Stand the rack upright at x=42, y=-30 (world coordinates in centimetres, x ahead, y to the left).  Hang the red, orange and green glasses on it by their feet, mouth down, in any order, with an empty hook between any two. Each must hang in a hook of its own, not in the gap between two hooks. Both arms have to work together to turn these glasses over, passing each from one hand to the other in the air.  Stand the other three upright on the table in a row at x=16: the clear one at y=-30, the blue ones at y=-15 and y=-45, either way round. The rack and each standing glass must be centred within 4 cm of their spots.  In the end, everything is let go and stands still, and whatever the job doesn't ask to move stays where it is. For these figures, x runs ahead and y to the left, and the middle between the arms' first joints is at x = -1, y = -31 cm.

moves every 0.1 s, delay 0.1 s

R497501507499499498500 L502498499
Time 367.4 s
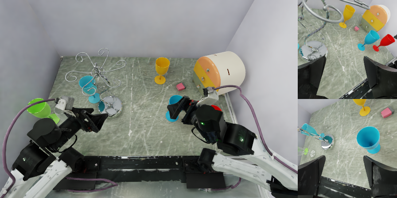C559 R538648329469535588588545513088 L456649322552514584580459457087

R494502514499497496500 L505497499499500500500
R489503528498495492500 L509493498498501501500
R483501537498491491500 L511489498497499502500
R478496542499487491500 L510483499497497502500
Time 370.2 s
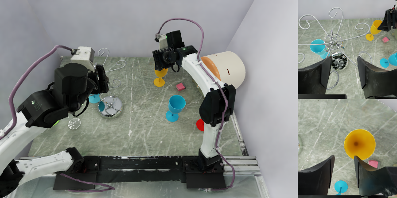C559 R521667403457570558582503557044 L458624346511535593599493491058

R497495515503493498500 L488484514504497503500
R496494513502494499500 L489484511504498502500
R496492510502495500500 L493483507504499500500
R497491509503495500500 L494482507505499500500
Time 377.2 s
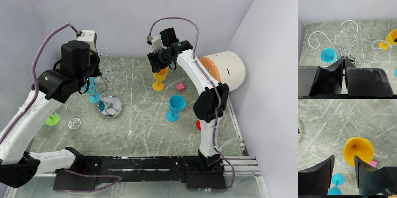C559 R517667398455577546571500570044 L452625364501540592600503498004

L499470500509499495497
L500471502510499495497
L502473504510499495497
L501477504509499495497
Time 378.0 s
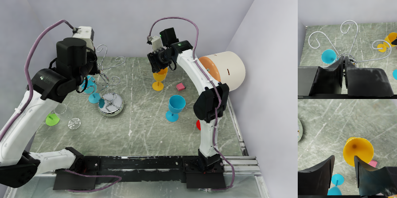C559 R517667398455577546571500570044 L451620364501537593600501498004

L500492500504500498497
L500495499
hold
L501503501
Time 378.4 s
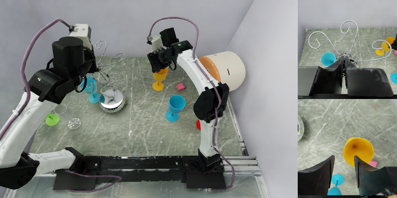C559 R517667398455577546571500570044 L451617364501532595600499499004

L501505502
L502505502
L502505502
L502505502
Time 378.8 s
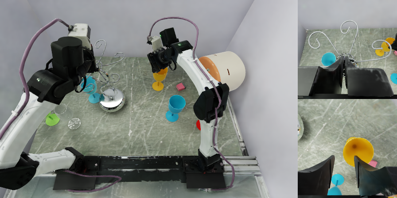C559 R517667398455577546571500570044 L451617364501532595600499499004

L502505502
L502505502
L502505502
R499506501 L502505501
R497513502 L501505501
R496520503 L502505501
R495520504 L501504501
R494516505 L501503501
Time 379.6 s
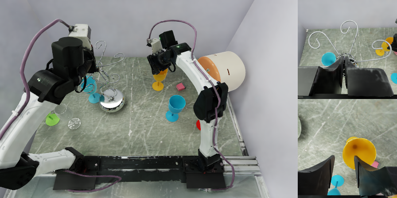C559 R517672398456578545571500570044 L451617364501532595600499499004

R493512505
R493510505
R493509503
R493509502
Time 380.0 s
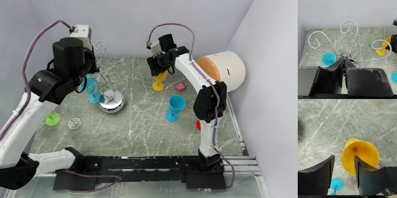C559 R516676399456577546571500570044 L451618364501533594600499499004

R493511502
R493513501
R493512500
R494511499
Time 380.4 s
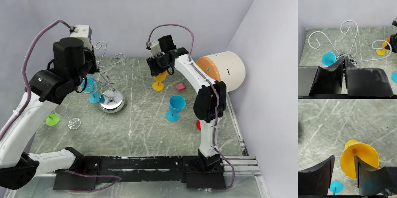C559 R516677400455576547572499570044 L451618364501533594600500499004

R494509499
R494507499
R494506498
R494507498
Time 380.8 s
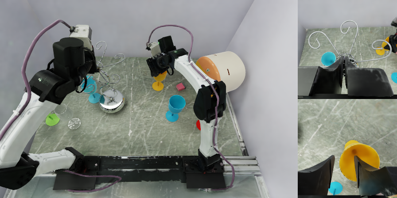C559 R516678401455576547572499570044 L451618364501533594600499499004

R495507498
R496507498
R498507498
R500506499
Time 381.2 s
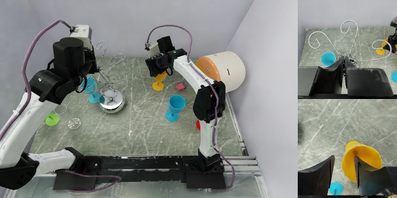C559 R515678400455576547571499570044 L451618364502533594600499499004

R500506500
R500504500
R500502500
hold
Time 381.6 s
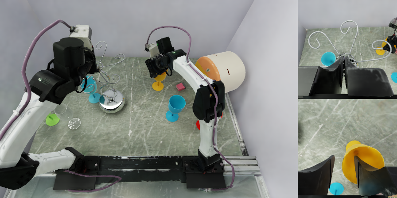C559 R515680400455577546571500570044 L451618364502533594600499499004

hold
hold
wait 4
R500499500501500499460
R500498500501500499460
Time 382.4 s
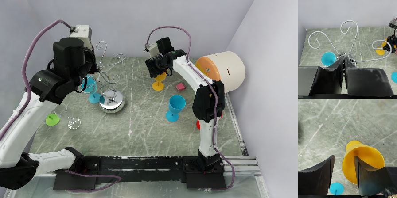C559 R515680400455577546571500570038 L451618364502533594600499499004

R500498500501500499468
R500499500500500500494
R500499500500499500494
R500499500500499500494
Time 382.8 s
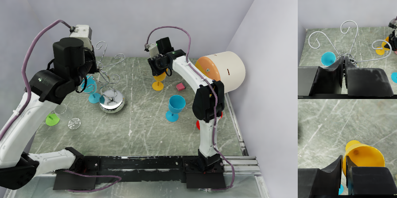C559 R515680400456577546572499570006 L451618364502533594600499499004

R500495500
R500491500
R500483500
R500474500
R500473502
R500478500
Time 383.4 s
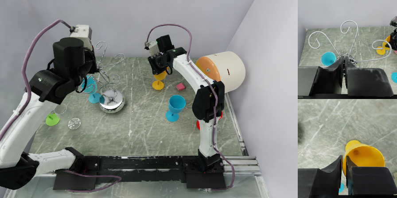C559 R515676400456577547572499570006 L451618364502533594600499499004

R501490498
R502499498
R501502499
hold
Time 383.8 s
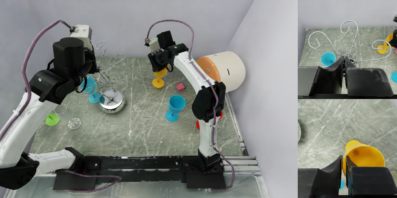C559 R515672400456577547572499570006 L451618364502533594600499499004

R500498501
R500496502
R500496502
R499496502
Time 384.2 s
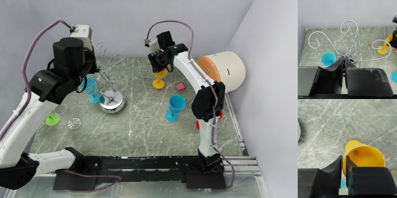C559 R515672400456577546572499570006 L451618364502533594600499499004

hold
hold
hold
hold
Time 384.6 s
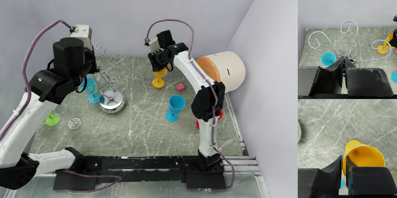C559 R515672400456577546572499570006 L451618364502533594600499499004

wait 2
R498496499501500501494 L503495506
R496492497 L505491511
R490483492503500504494 L509484522501502499497
R485474488504499506494 L512472530503503498497
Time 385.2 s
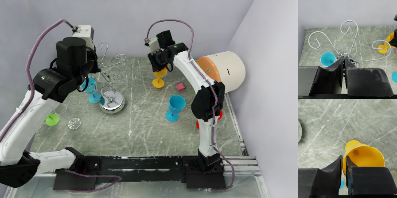C559 R514672400456577546571499570006 L452620366501535594600501498004

R484470486505499507494 L510464528505504496497
R483464482507500509494 L505461531506504496497
R484458479509501512494 L502464533505505497497
R483456478511501513494 L501468537504506498497
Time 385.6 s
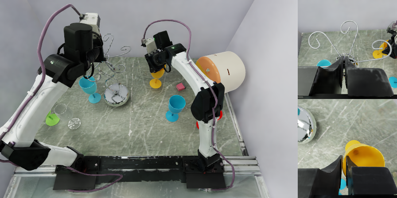C559 R510669396454576546570499572006 L457615377505534594600498496004

R483457478512501514494 L494476539502508499497
R482462479513501515494 L488484537501510500497
R484468480512501514494 L484487533500512501497
R485473481512502514494 L481491529500514502497
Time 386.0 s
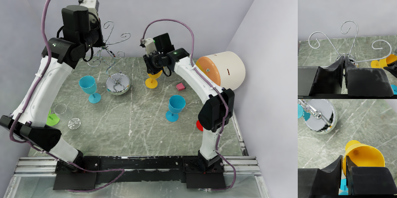C559 R506662389447568551569499573006 L454612392508533594600497492004

R485473482513502515494 L480493526501517502497
R487474481513502515494 L479494524502518501497
R487473479515502516494 L488497525503522500497
R487470478516503517494 L498498528504525500497
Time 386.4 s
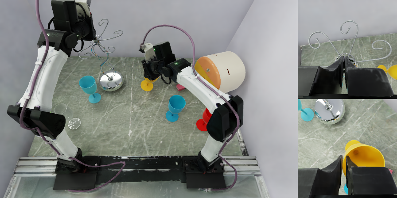C559 R502661381441560554567500574006 L444616404515537592599498485004

R488472482515503516494 L509494523505525499497
R487470482516503517494 L528492518506527498497
R487470483516503517494 L542489511507528497497
R489474483515503516494 L546483505508527496497
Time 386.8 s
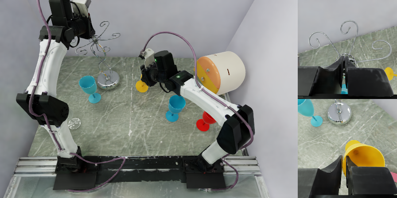C559 R499658373435548559567499574006 L441624415527540588595500470004

R488471480515503517494 L552482495507528495497
R488468480516503518494 L559484487505529495497
R490469483515503517494 L556486481503527495497
R490468481515503518494 L555485470501528495497
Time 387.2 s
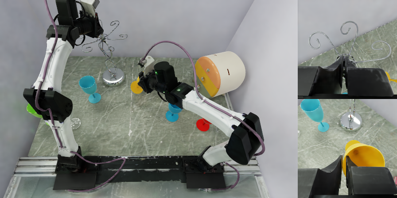C559 R494656365430536562566497575006 L452624419543535583589501454004

R491467481515504519494 L553484461500529495497
R493471482513504517494 L546484459499526495497
R493471480513503518495 L545484454499526497497
R495470481513504518494 L543483449499526498497
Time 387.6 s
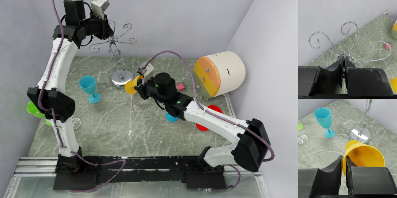C559 R490652358427523564565496576006 L464624415559534573578498438004

R497473480513504518494 L542482445500526499497
R497473478513503518494 L543481442500525500497
R498472479513503519494 L544480439499524500497
R499472479513503519495 L546479435499524501497
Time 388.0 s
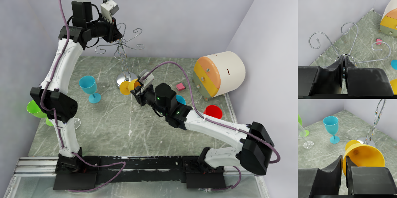C559 R487650350425510565565495576006 L475624410569534564568501426004

R502474486510503517494 L534478441498520499497
R505476494508504514494 L521478448498516498497
R505475491509504514494 L521479448498515499497
R504477482511503516494 L527479446500516501497
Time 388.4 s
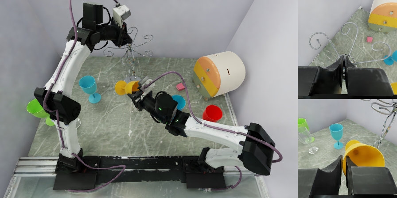C559 R485647346424498565565496576006 L487625403576535555558502418004

R502480477511501515494 L528480447501516501497
R502478474512501516494 L525483449501515501497
R503472477513502517494 L517487454499512500497
R504473478512503517494 L508489459499510500497
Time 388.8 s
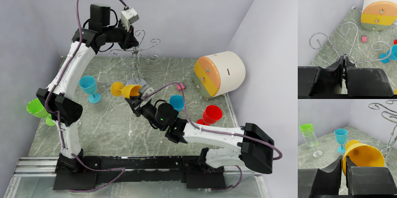C559 R483646338424487563564495577006 L495625397580536548550505414004

R505476481510503516494 L502492465499508500497
R506482487508503514494 L500494470499507500497
R507487490507503511495 L498495474499507500497
R507491491505503509494 L498496475499506500497
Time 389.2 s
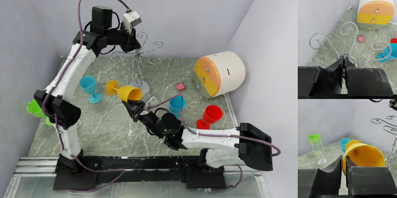C559 R481640332425473561564495577006 L496625394581535547549505413004

R507492491505502508494 L499498476498506500497
R507493493504502507494 L499498476498506500497
R507496494503502506494 L499500478497506501497
R506497493503502506495 L499501478497506501497
